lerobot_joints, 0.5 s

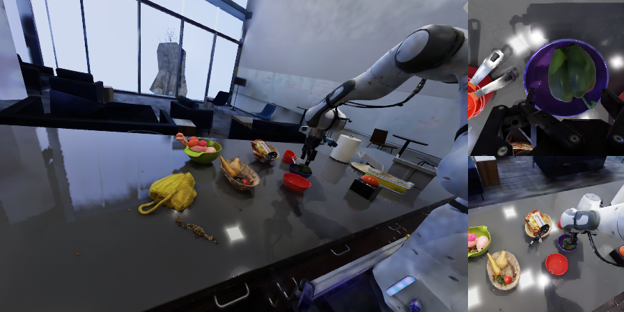R joints -19 31 -3 -108 4 140 -83, 589 -238 89, 1 0 -100, -85 52 -1, 84. Camera -10 592 425, 79 -47 -40, -41 -88 22
{"j1.pos": -18.9, "j2.pos": 31.2, "j3.pos": -3.0, "j4.pos": -108.1, "j5.pos": 3.9, "j6.pos": 140.5, "j7.pos": -83.5, "grip.pos": 100}

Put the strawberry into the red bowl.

{"j1.pos": -13.4, "j2.pos": 21.4, "j3.pos": -2.6, "j4.pos": -116.3, "j5.pos": 2.3, "j6.pos": 138.1, "j7.pos": -80.0, "grip.pos": 100}
